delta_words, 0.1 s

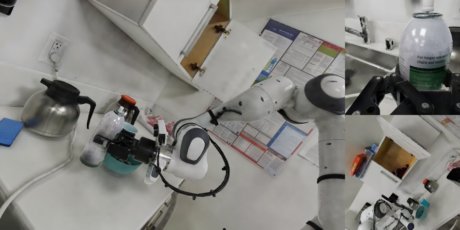R -103 232 476, -98 14 -14, -14 1 99, 66. Camera 380, 9 14 99, 84 -54 0

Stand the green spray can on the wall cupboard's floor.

R left 2 away 1 tipaway 0 close 41
